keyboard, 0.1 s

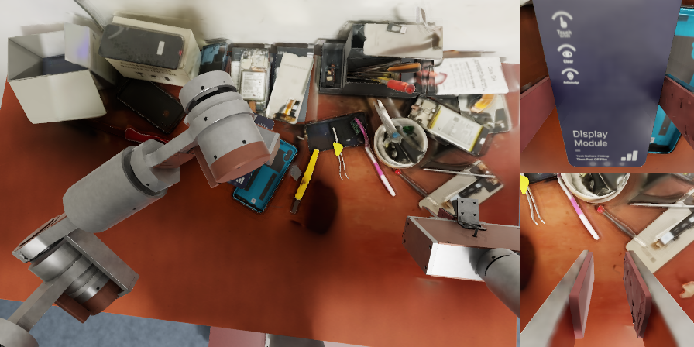R 249 519 -11, 3 94 35, 100 0 -10, 20. L -85 607 129, 0 100 1, 91 1 -41, 74. Camera 661, -8 99 12, 100 8 0

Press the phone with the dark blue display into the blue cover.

R> x1 L> d4 r1 e1 x11
